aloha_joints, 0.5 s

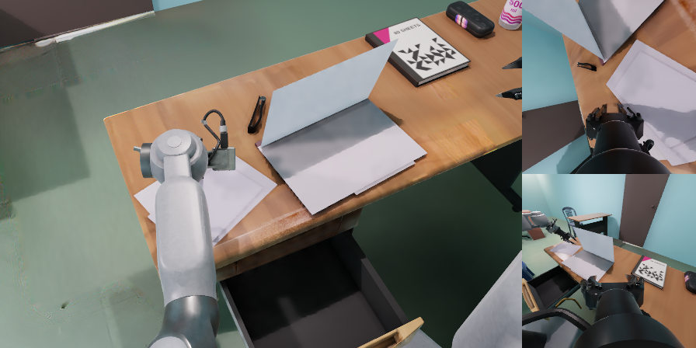R joints -132 51 110 122 49 -33 -51, 303 -456 195, 76 29 -58, 37 -93 3, 88. L joints 3 -63 29 -71 30 -8 53, 700 40 19, 48 -43 -77, -57 51 -64, 30. Camera 104 418 846, 44 -43 -79, -69 -72 0
[0.044, -1.097, 0.505, -1.236, 0.528, -0.132, 0.920, 0.34, -2.300, 0.899, 1.924, 2.128, 0.863, -0.578, -0.895, 1.00]

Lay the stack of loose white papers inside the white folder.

[0.079, -1.041, 0.505, -1.338, 0.522, -0.090, 0.936, 0.34, -2.300, 0.899, 1.924, 2.128, 0.863, -0.578, -0.895, 1.00]
